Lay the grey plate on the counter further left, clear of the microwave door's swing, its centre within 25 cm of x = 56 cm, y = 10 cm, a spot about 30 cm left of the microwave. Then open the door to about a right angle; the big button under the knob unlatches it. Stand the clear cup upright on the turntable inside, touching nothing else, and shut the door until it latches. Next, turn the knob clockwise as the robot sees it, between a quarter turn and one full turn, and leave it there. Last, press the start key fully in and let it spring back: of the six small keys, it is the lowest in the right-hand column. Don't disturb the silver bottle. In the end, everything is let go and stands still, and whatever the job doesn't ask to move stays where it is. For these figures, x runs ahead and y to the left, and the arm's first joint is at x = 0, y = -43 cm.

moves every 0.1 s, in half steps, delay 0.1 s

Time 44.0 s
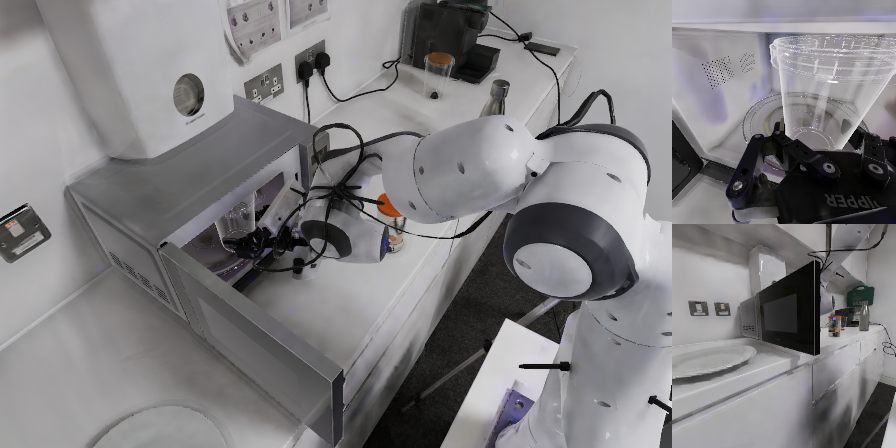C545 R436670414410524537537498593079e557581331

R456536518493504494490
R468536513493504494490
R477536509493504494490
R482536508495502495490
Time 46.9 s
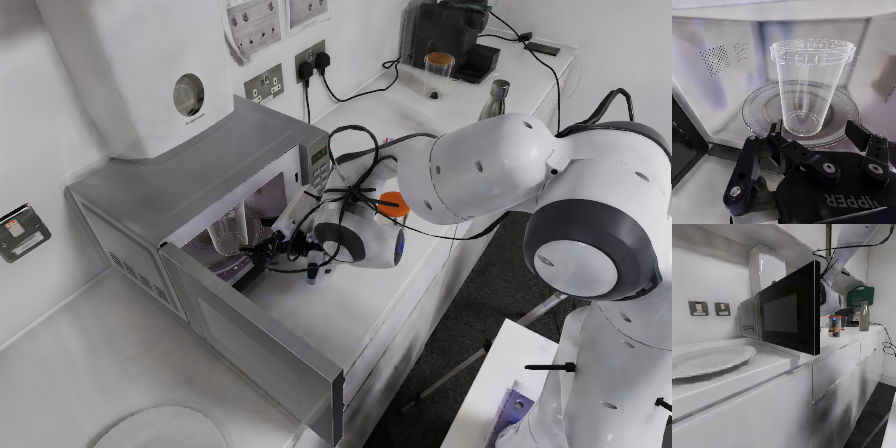C545 R446673411413529539541501591088e563578329

R566438457506494501500
R555448462506494501500
R541462469506494501500
R527480474506494499500
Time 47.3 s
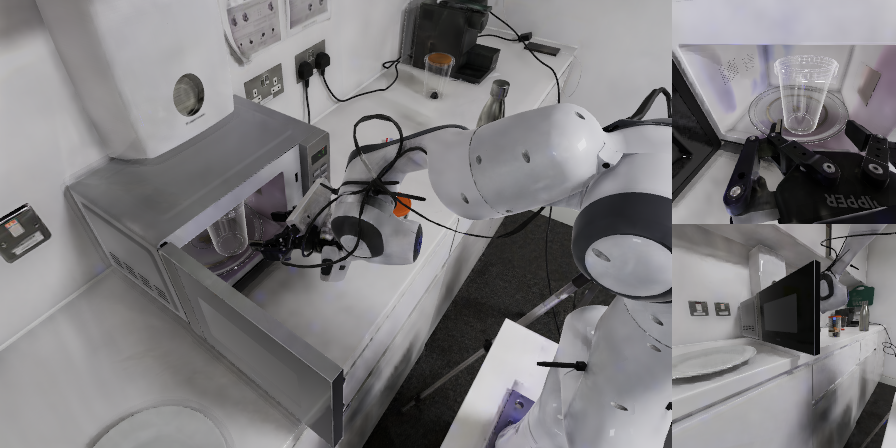C545 R452666409412528539541502591088e571575326

R518494478506494499500
R513500481507494498500
R511500482506494499500
R508496485504494499500
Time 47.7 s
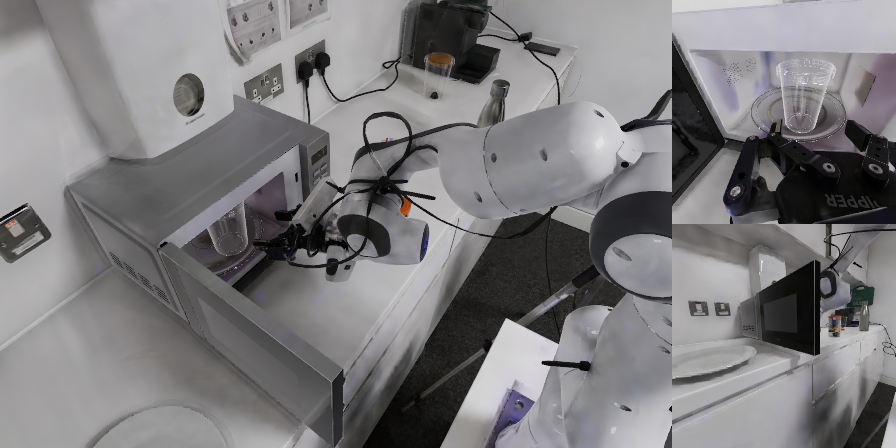C545 R454665407412528539540501591088e575575325

R505492489
R502492492
R501494496
hold
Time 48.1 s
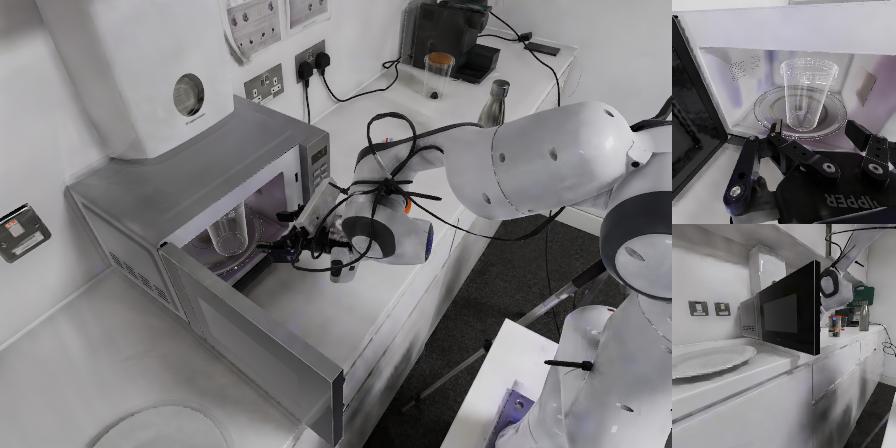C545 R456664405412528537539499592088e576574324

hold
R496502501
R497502503
R497502503
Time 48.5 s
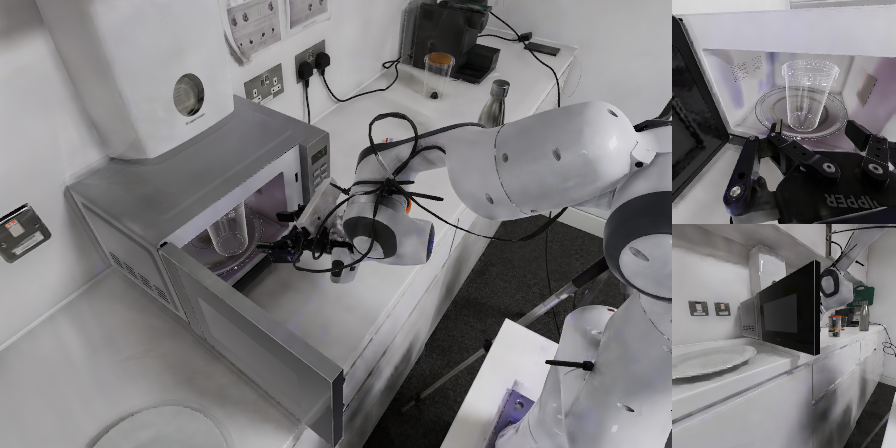C545 R456664405411527537538499592088e577574324

R499502504
R499504504
R499504504
R499504504
R499504504
R499504504
R499504504
R499502504
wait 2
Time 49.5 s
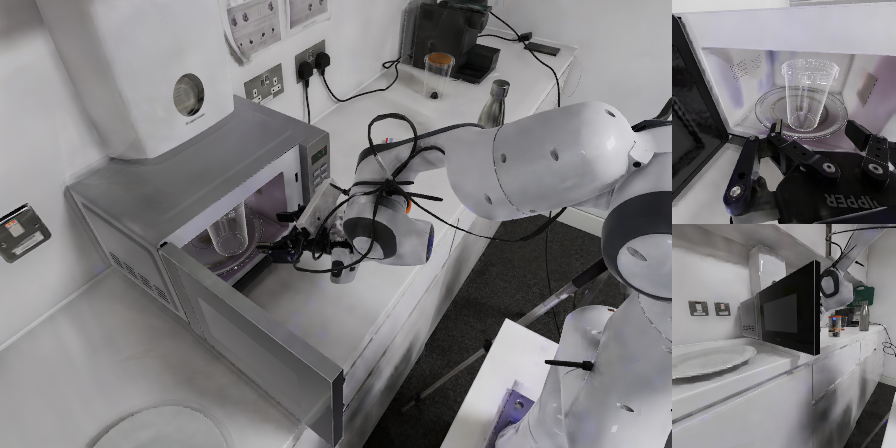C545 R456664405411527537538499592088e577574324

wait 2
R499492489503494497500
R501486478508488492500
R508478461512478484492
R513468448515472479492
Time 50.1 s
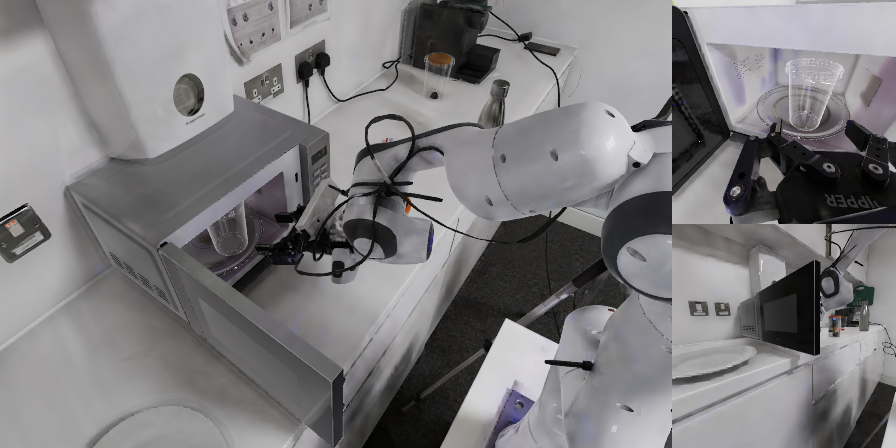C545 R455664404410528534534496594086e577574324

R522458435518466476488
R526452428519464474494
R530452421521464474490
R532456419521464472495
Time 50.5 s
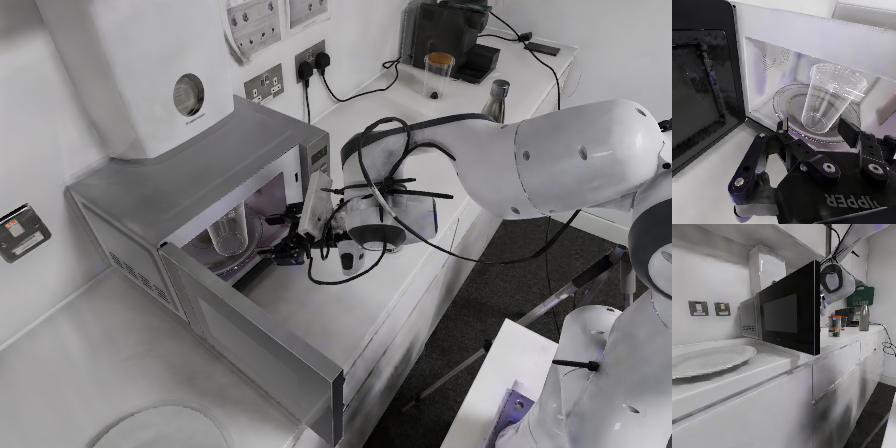C545 R455660397409537520514482597073e582573322

R533460417521464472489
R535460418521464472494
R534460420521466474489
R534460422521466474494
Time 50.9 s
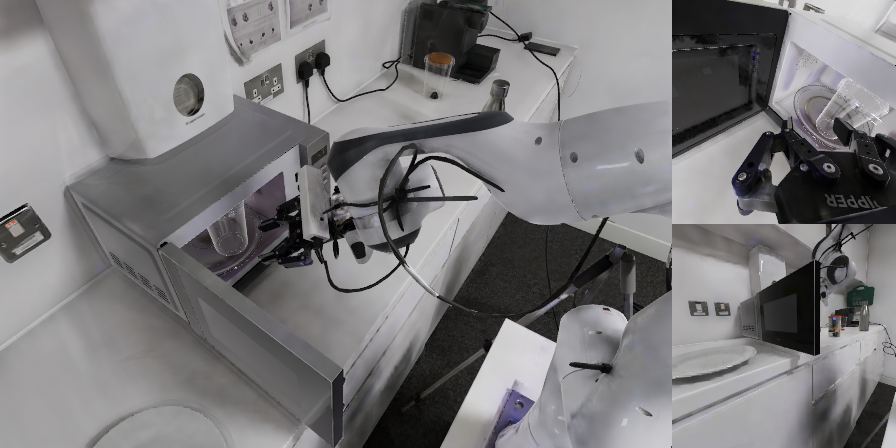C545 R457654386413549505489471595061e591573319

R536460422520466476490
R535460424520466476494
R535462424520464478490
R537462427520462476494
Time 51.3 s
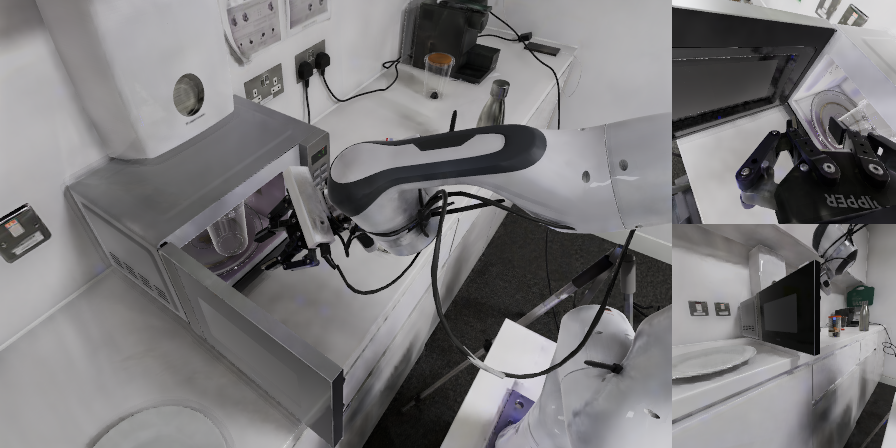C545 R459650376420560497469463588050e598573316

R536462429520462476490
R534460430520462476494
R529456433520462476490
R524452434520462476494
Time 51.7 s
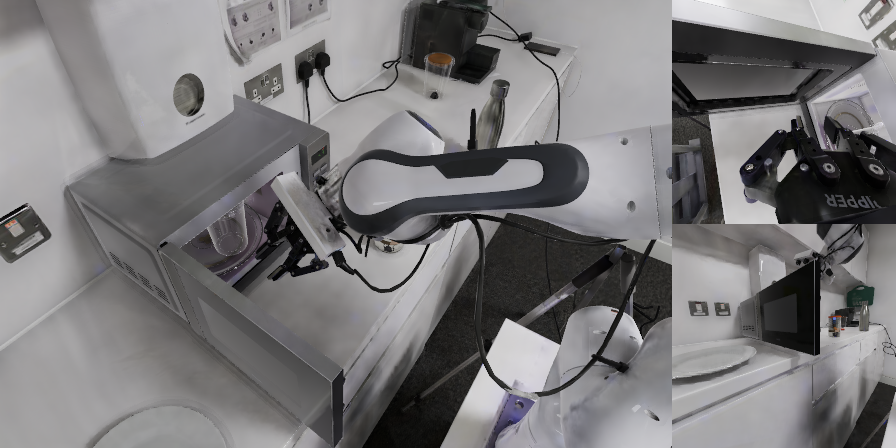C545 R464646364432573488444460572037e604574310

R522450435520462476490
R520450437520462476494
R520450437520462476490
R517450438520462476494
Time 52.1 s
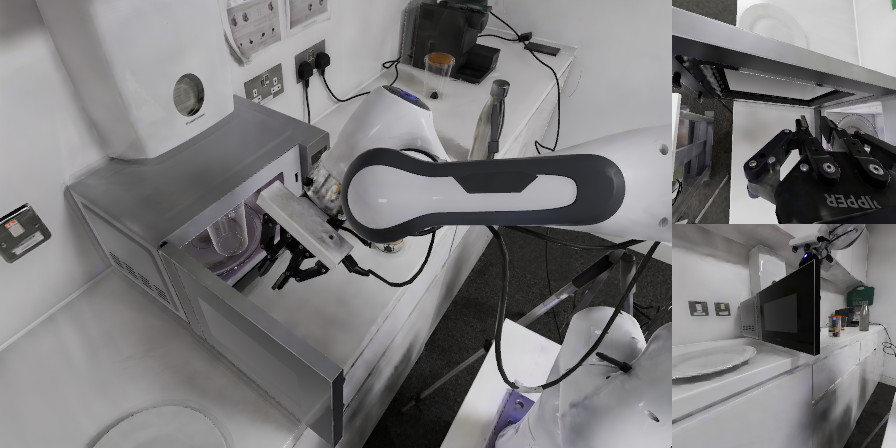C545 R467641354446583484425462554025e606575307

R517448438523460475491
R517448438523460475495
R513448437523460475489
R511448437520458476494
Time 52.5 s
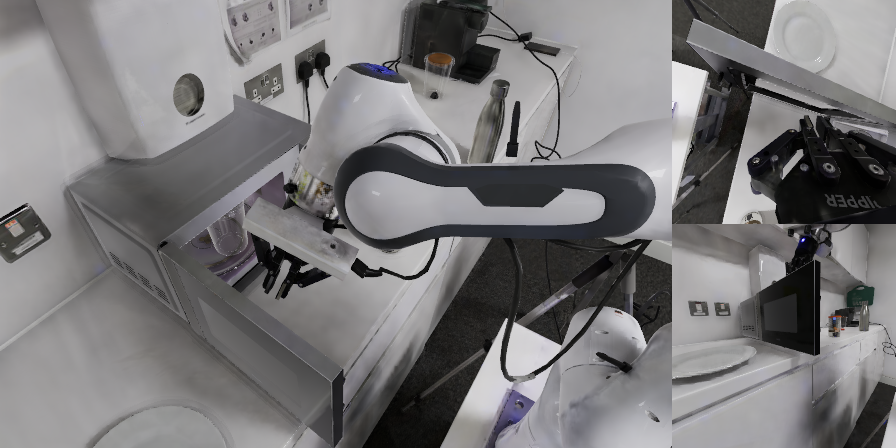C545 R470636345460590485413468536015e606575305

R506450435520458476489
R500452434520456476494
R483460428520456476493
R468468422518456476500
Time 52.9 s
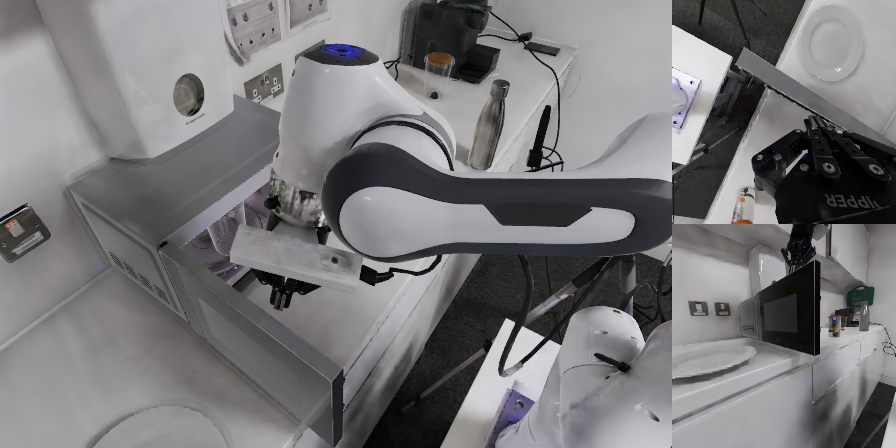C545 R473630335477597490403479514003e603575305

R455492425513462481500
R445512431510468484500
R456536454504478491500
R468548472501486494500
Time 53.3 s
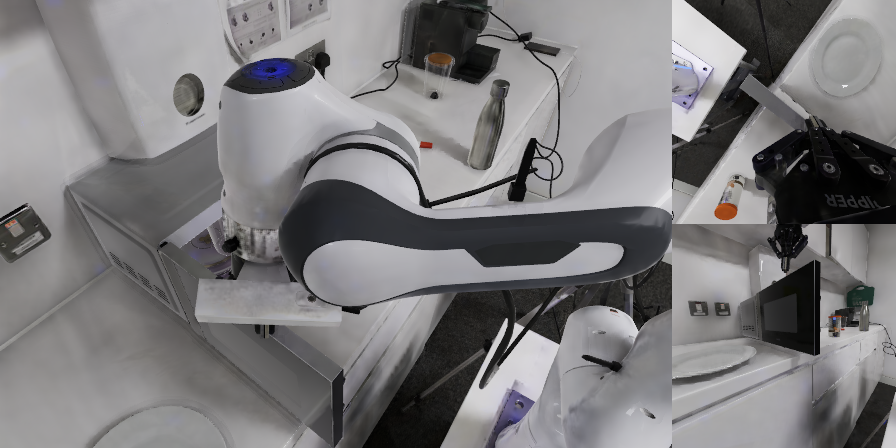C545 R469631324488599496401488497000e595573307

R491540496500496500500
R505528514499502506500
R529512532498512510500
R548500549497518514500
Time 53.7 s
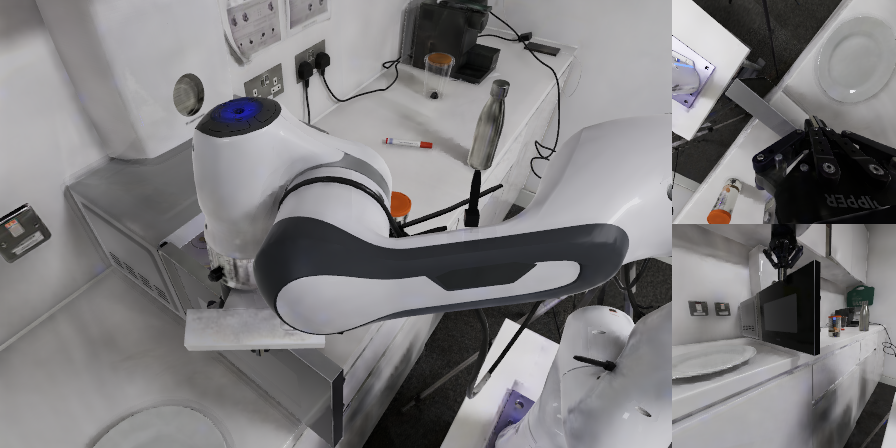C545 R467638323493600496400493495000e591573308

R566490566496526516500
R578488575495532519500
R584488585493538521500
R584490593492542523500
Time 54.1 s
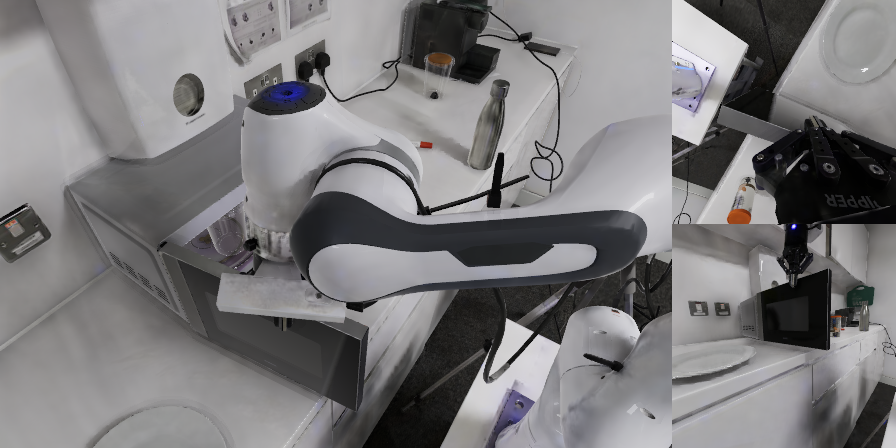C545 R474639333490599496401491507000e598574306

R578492602492546525500e579524454
R568494609490548524500e562522456
R553496618490550524500
R541496625490550524500
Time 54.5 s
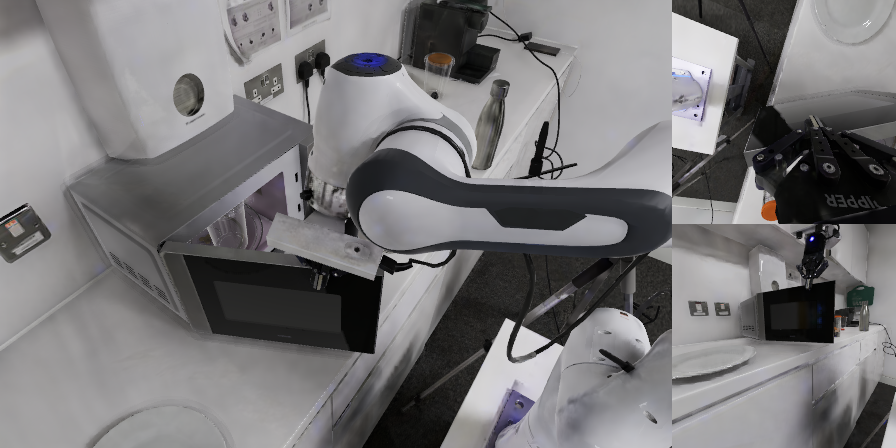C545 R487638350483598497406485530000e607576302

R523496631492550525500
R510496634492550525500
R493494638490548524500
R477496643490548522500
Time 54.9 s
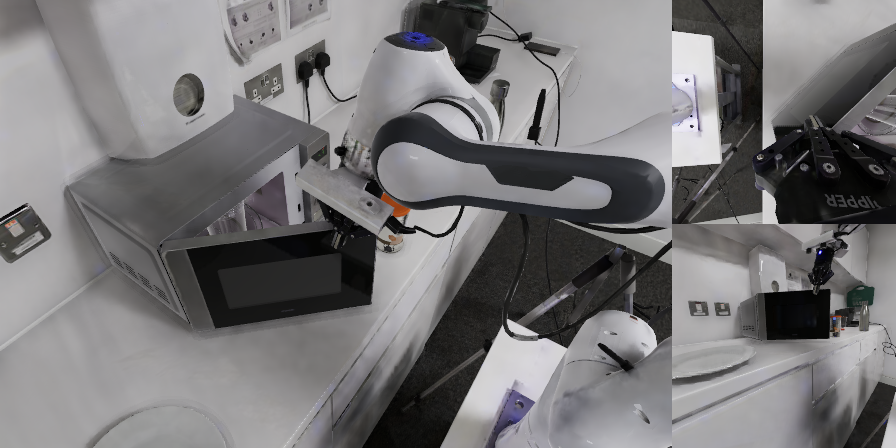C545 R494639374473596501421478557000e607576300

R460494647490548522500
R444492651491548520500
R432490644491542518500
R423488638492538517500
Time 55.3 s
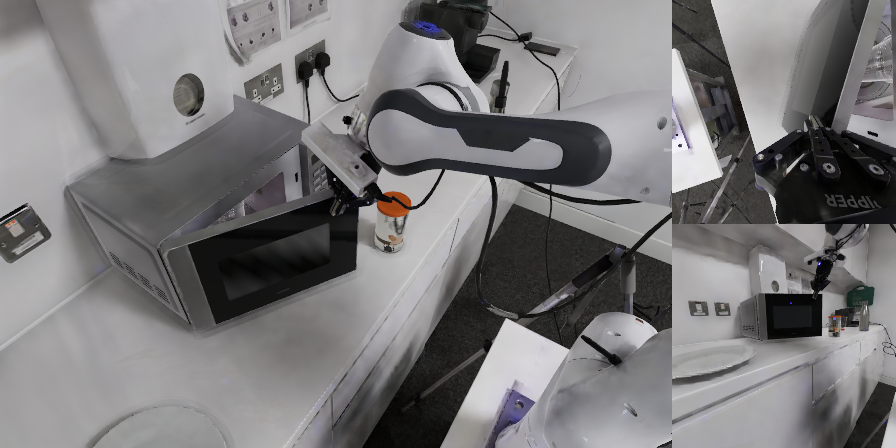C545 R493640395466594505440474575000e600574306

R419486618495528513500
R421486604495518511500
R424484582498510510500
R429482571500506510500
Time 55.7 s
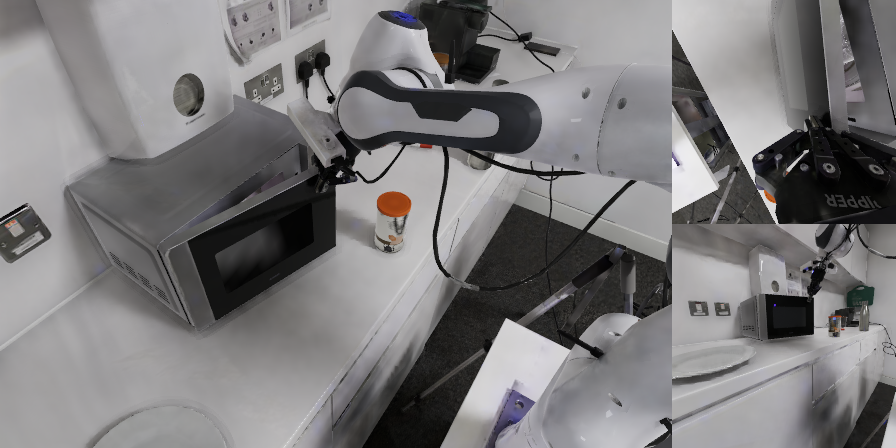C545 R485641411464593507452475584000e588573316

R436480558500502508500
R441478549500502508500
R446478542500500508500
R450480537500500508500
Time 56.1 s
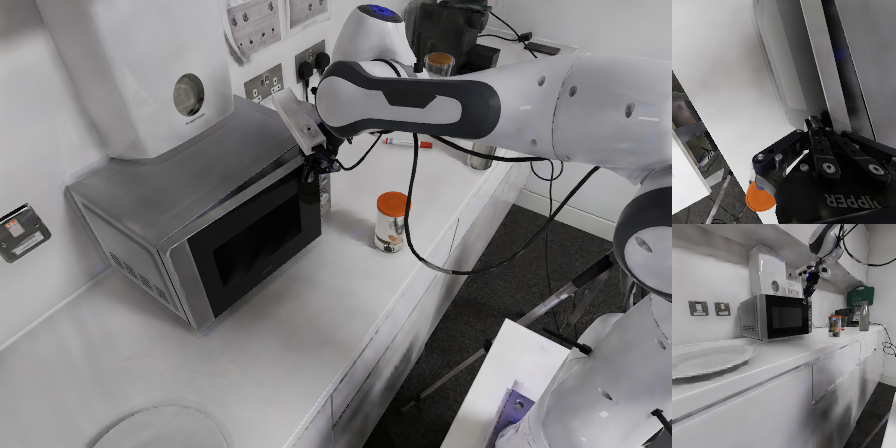C545 R479641418464593508453475585000e581573322

R453478534500500508500
R450478535502500509500
R448478537501500511500
R443478540501500511500
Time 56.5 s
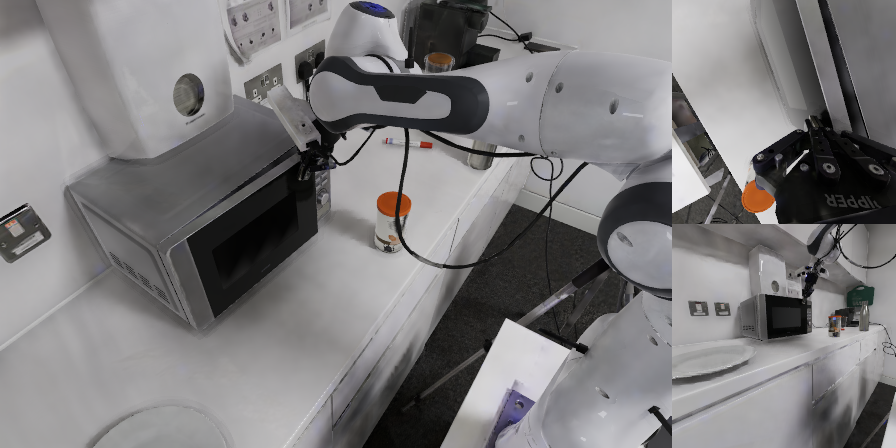C545 R477641420465593507453476585000e579574325

R443478540501502511500
R440478541503500511500
R443478540503500511500
R446478536503500511500
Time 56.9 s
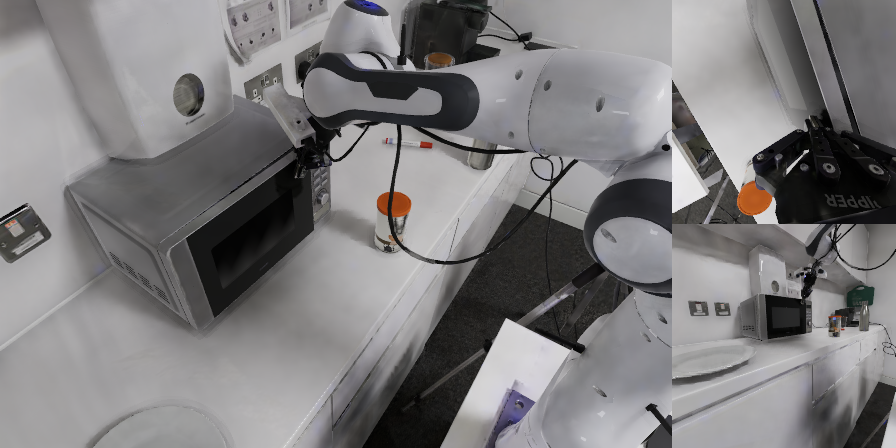C545 R475641422465593506453477585000e577574326

R451478531504500509500
R456478526504500509500
R456478526505500512500
R456478526505500512500
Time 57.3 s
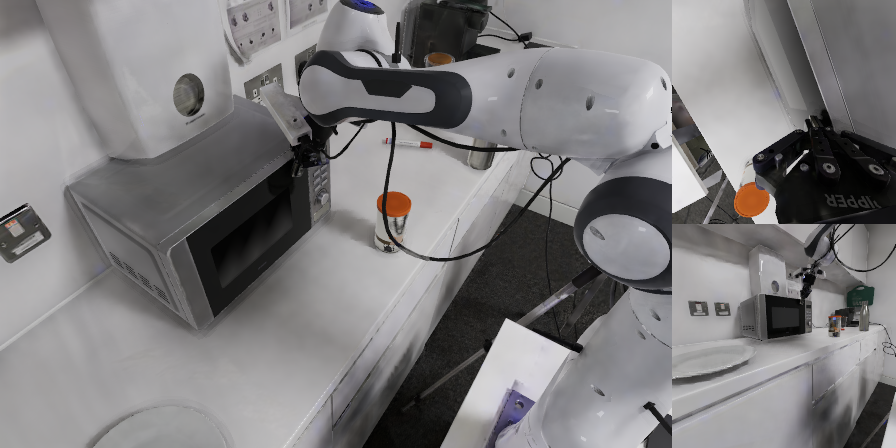C545 R474641423465594506453477585000e576575328

R456478526505500512500
R456478526505500512500
R456478526505500512500
R456478526505500512500
R456478526505500512500
R456478526505500512500
R474478514505500512500
R491478502505500512500
R517484490505504512514
R542492479507508514500
R560512490508518518510
R572528499509526521500
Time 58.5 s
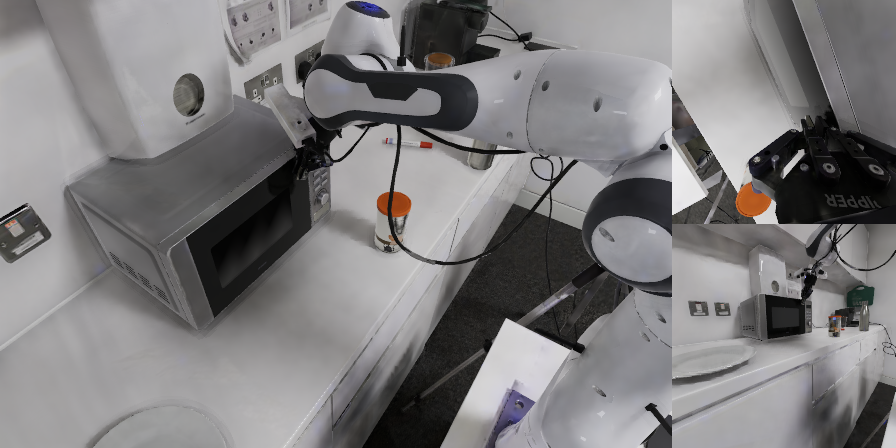C545 R477642423464593508455475586013e578574326

R572552518508534525512
R569568531510542527513
R564576542509546529523
R562580548509548529514
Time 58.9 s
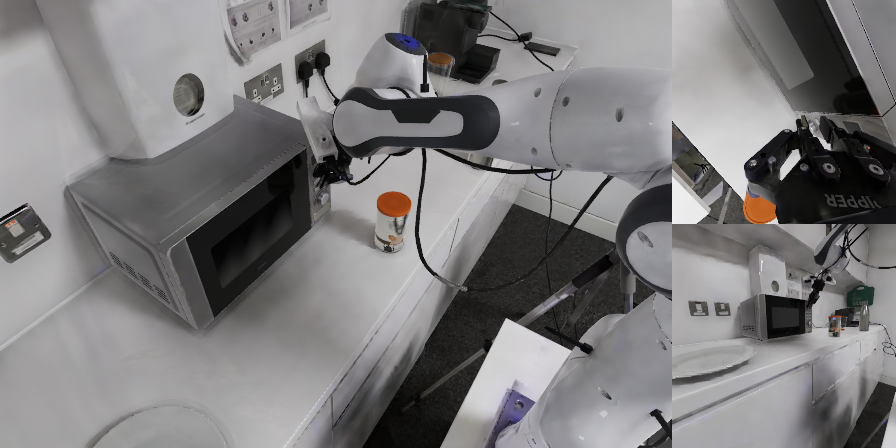C545 R485649427459590517469469590025e583573322

R556574547511548530523
R550568547511548530516
R537556536512550528511
R522546528512548526500
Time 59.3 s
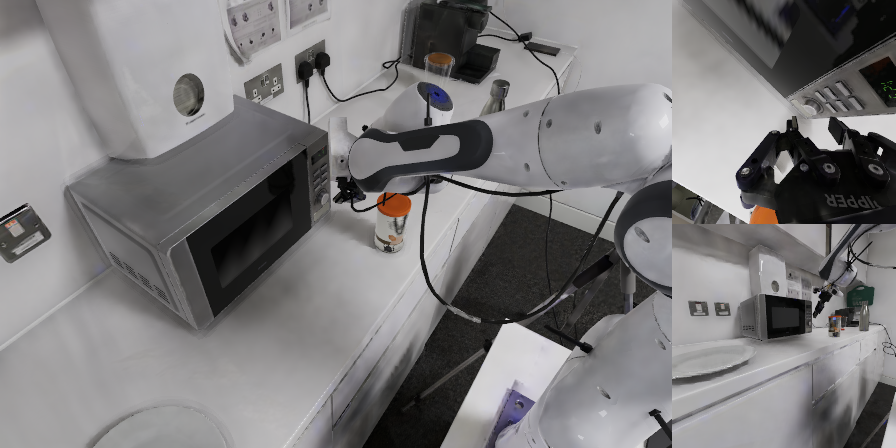C545 R495664436454582533500463593050e583573323

R505532514512548526500
R493522502510548525500
R488518497510550525500
R489516495511550523500
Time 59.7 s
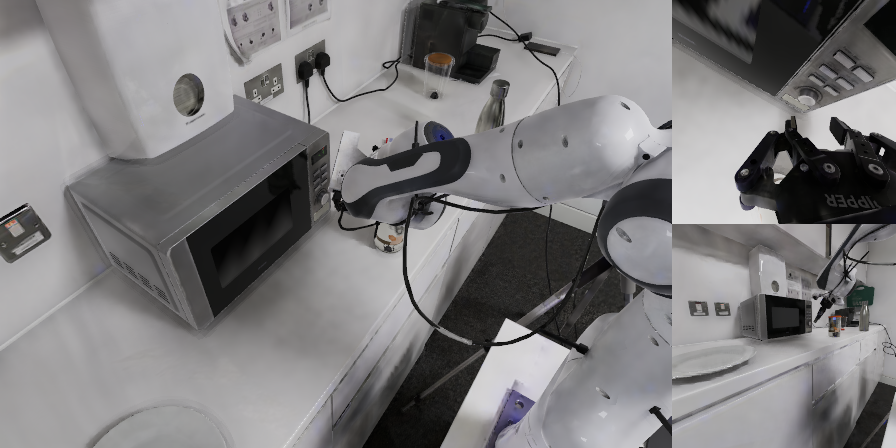C545 R497671438454575547526460588053e579574325

R488516499511546521500
R486516505510542519500
R487514511509532515500
R486510515508522510500
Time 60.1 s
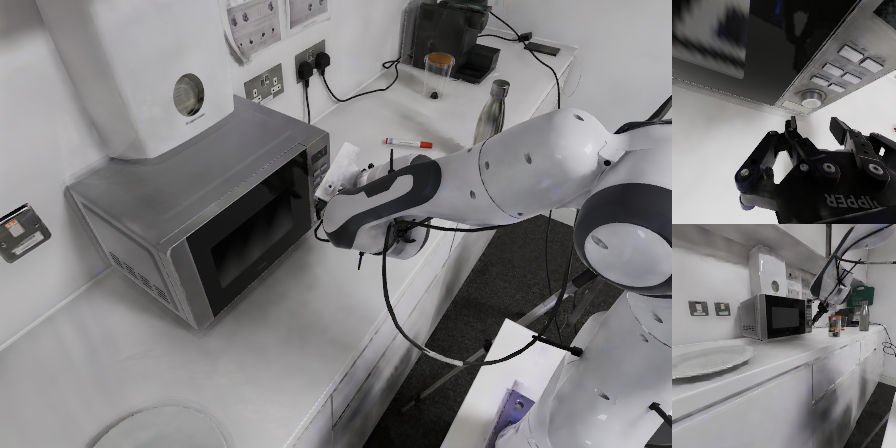C545 R494675437459569559548461579053e573575327

R490500516507514506500
R494490515507508506500
R495482513507506506500
R498480510507504504500
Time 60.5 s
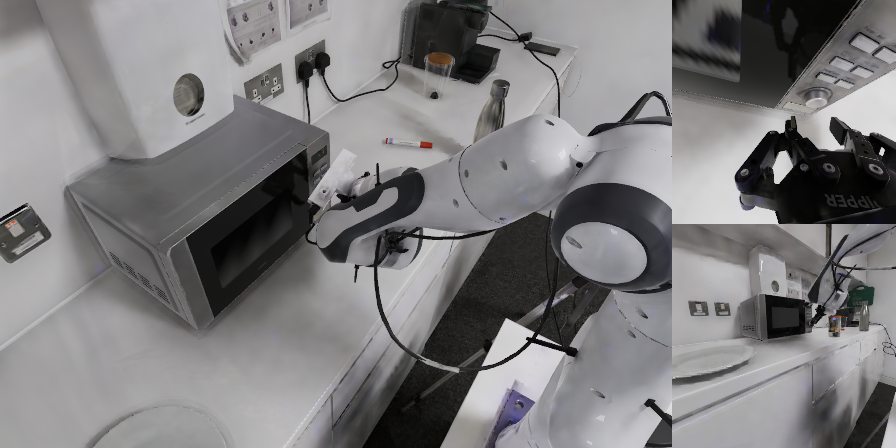C545 R493678438461568562553462576053e569576330

R502482509506504501500
R504482509506504501500
R502486507
R499490504
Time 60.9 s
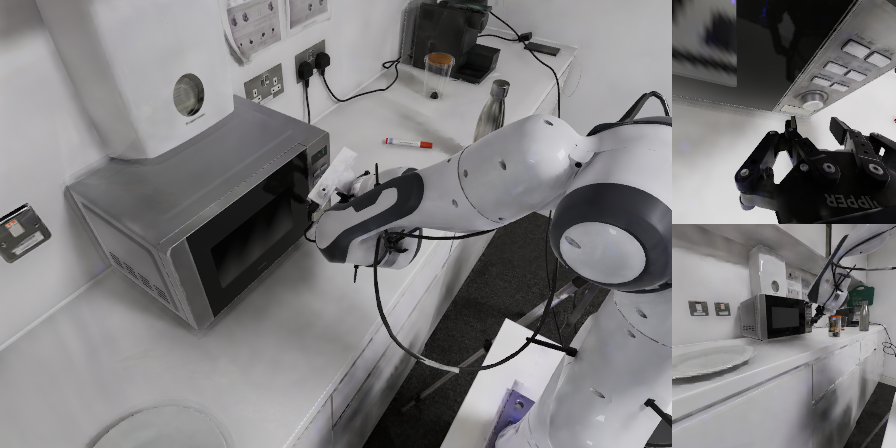C545 R493676439461567564555462574053e569577330

R500494502
hold
hold
hold
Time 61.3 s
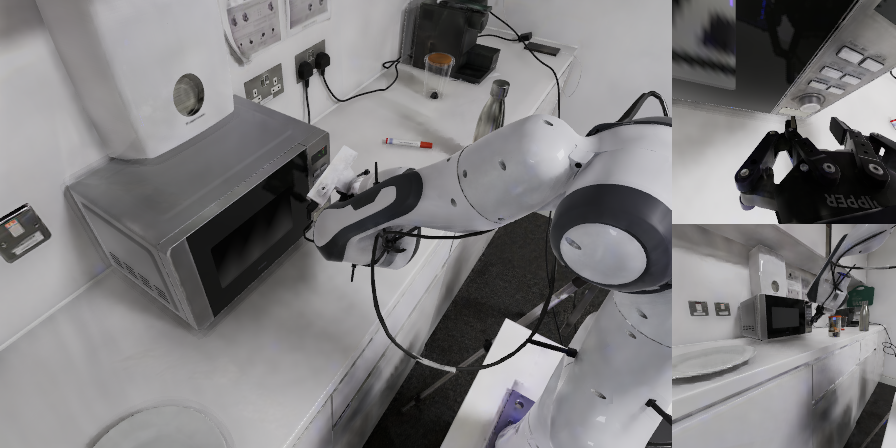C545 R492675439461566565556461573053e569577330

hold
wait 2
R496502501
R493502504
R485504509
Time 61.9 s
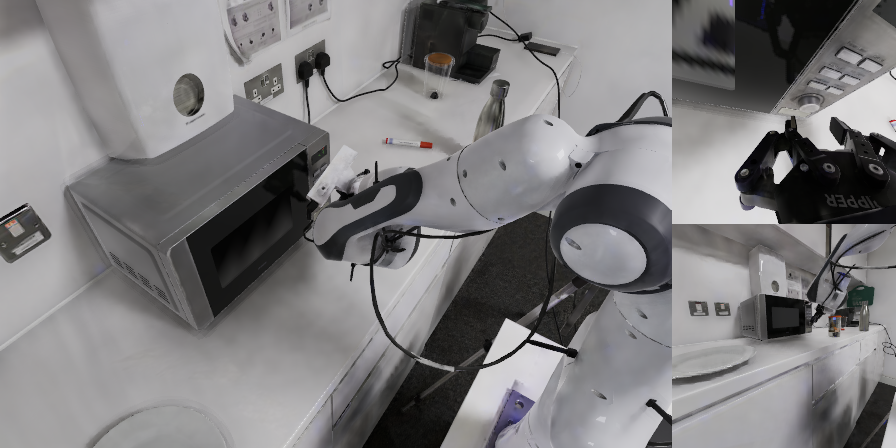C545 R493675439461566565555461573053e569577330

R483504512
R478506515
R478506515
R483506512
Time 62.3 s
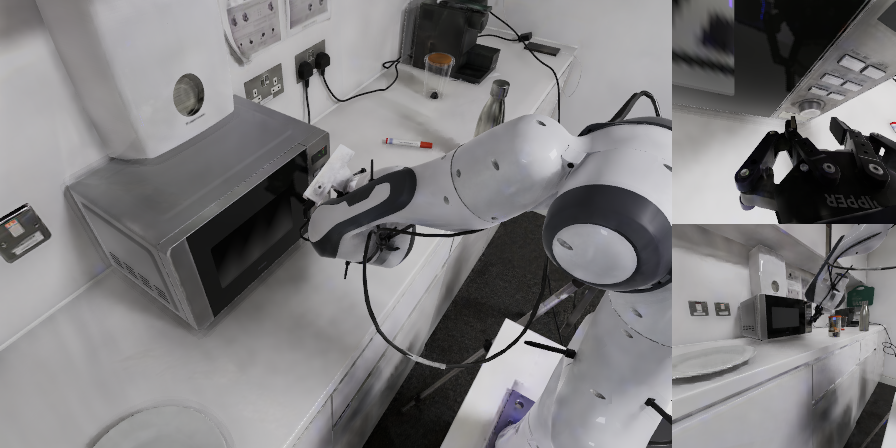C545 R491675440461565565556460573053e567577330

R483506512
R483504512
R485504511
R488504507
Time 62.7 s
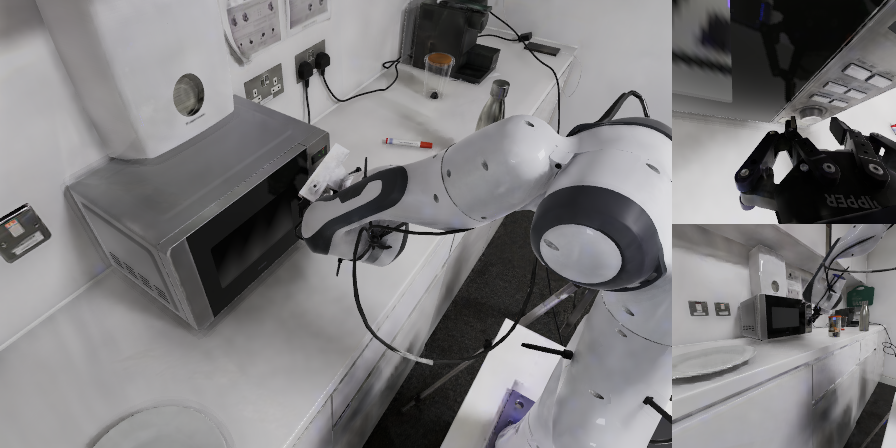C545 R488675442462565565556460573053e565578332

R491504504
R493504502
R496504501498498501460
R496504499498498501460
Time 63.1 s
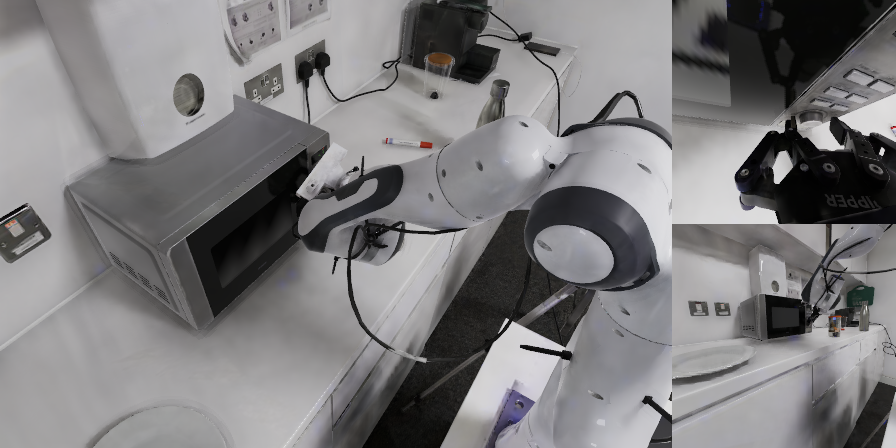C545 R488676443462565566556460572051e563579332

R496504499496498501460
R498500500498500501460
R497496503498500501468
R497496503498500501468
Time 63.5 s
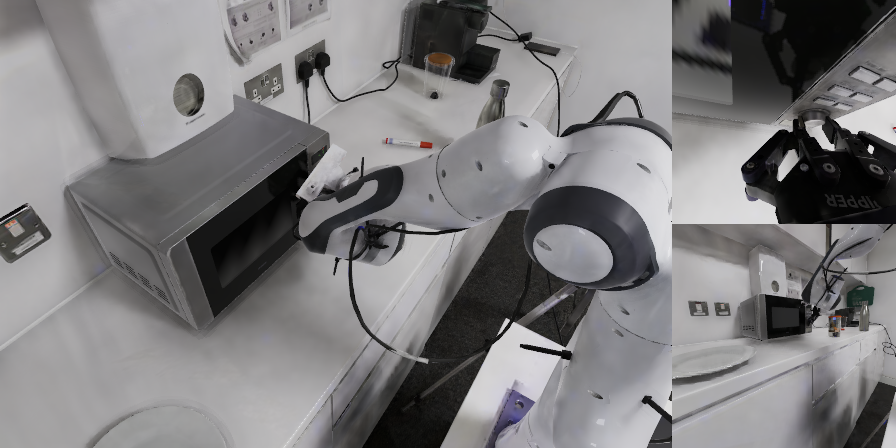C545 R487676443462566565555460573033e563579332

R497496503498500501468
R497496503
R497496503
R497496503
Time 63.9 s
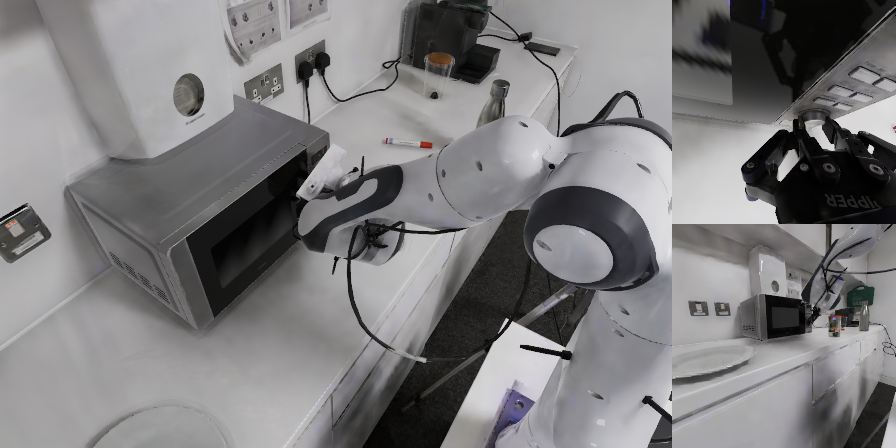C545 R487676443462566565555460573033e564579332

R497496503
R498496501490500508490
R498496500481500512490
R499498498467502519490
R499498496457502524490
R499498496453502525490
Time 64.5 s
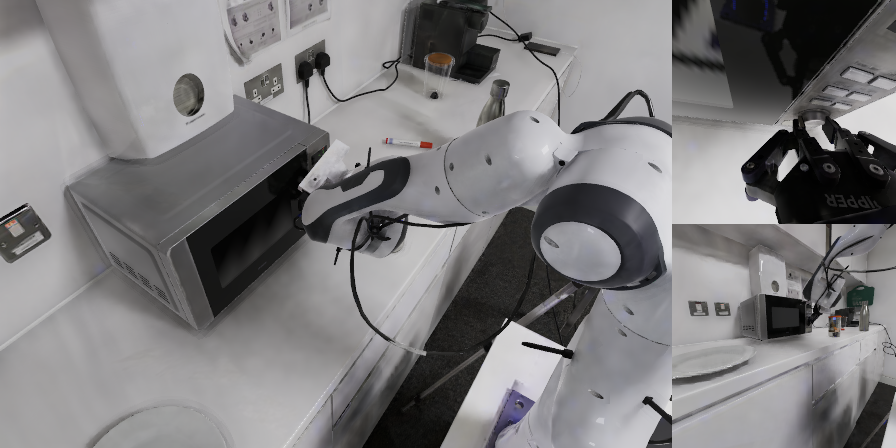C545 R487677442458569559557470576033e566578332

R499498496450502527490
R499496496450500527490
R499496496450502527490
R499496496450500527490
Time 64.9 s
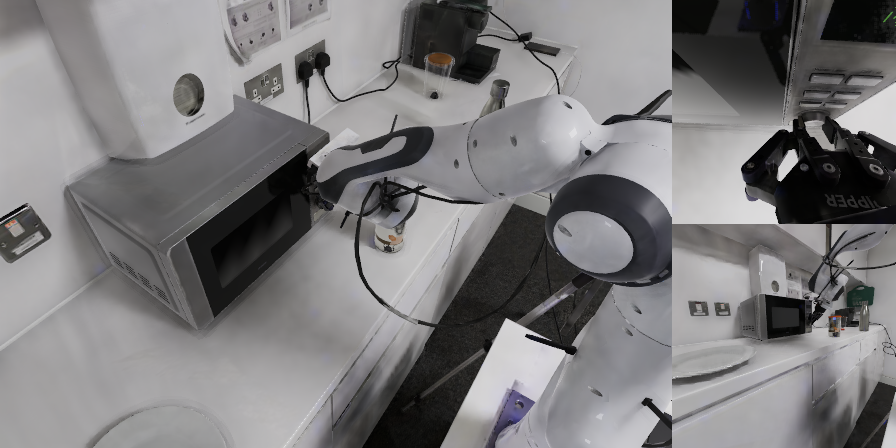C545 R487677442449576541559497580033e570577332

R499496496450500527490
R499496496450500527490
R499496494450500527490
R499496494450500527490
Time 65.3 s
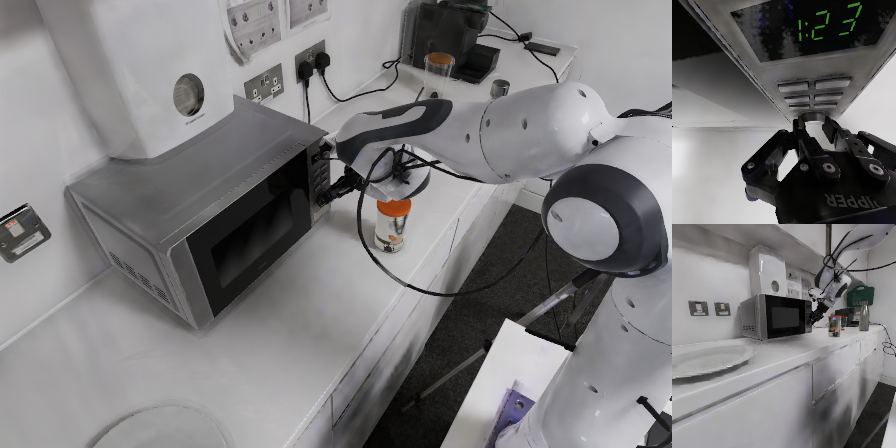C545 R487676441438576521557525578033e572577334

R499496494450500529490
R499496494448498528490
R499496494448498528490
R499494496449498531490
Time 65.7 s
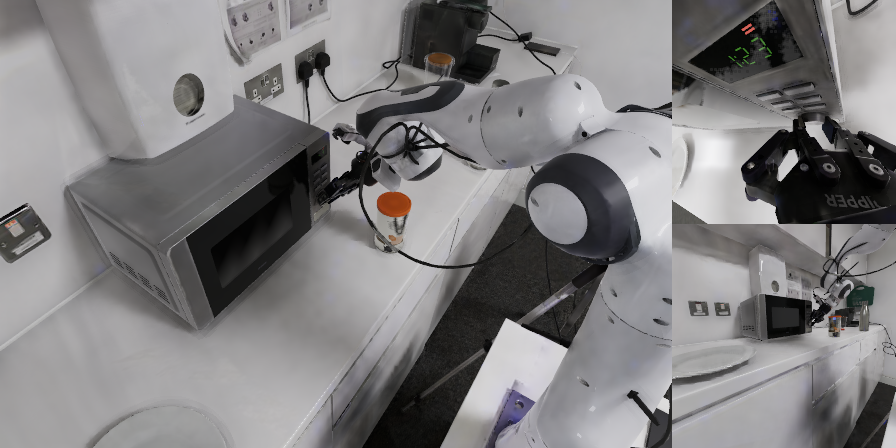C545 R487676441428569503551550570033e571579340

R499494496449500531490
R499494496451500531490
R499494496451500531490
R499494496451500533490
